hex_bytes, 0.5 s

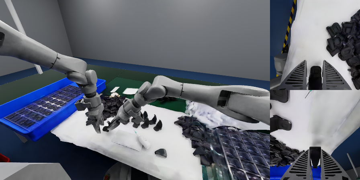R -145 525 462, -64 77 8, -12 0 -99, 33. L -211 543 465, 6 100 -1, 7 1 100, 53. Base. Camera 585, 0 51 86, 100 0 0

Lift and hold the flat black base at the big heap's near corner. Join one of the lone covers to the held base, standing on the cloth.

6C47495508527F5839FFFA0680D59D7F27F28068BF800800800
